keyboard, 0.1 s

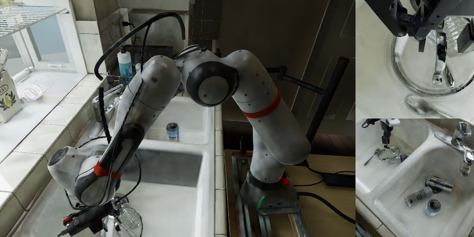R -233 803 450, 28 96 -4, 87 -24 44, 48. Camera 657, 0 60 80, 100 0 0

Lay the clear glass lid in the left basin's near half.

> d2 f5 s1
